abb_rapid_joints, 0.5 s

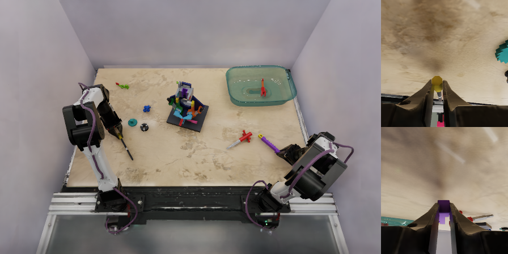R joints -45 84 43 -48 -15 92, 213 -405 36, 18 18 -97, -68 73 0, 16. L joints 13 123 90 -71 4 -19, 309 353 28, -22 -14 -97, 54 -84 -1, 13. Camera -155 12 954, 48 0 -87, 0 -100 0
T_ROB_R: MoveAbsJ [-45.3,83.9,42.9,-48.2,-15.3,91.8], vmax, fine, tool0;
T_ROB_R: g_MoveTo 16.3;
T_ROB_L: MoveAbsJ [13.3,122.8,90.1,-70.5,4.5,-19.0], vmax, fine, tool0;
T_ROB_L: g_MoveTo 12.7;

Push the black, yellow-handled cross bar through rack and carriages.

T_ROB_R: MoveAbsJ [-45.1,82.2,45.1,-51.7,-15.4,91.7], vmax, fine, tool0;
T_ROB_R: g_MoveTo 0.0;
T_ROB_L: MoveAbsJ [12.1,118.5,91.0,-73.1,5.3,-18.8], vmax, fine, tool0;
T_ROB_L: g_MoveTo 0.0;
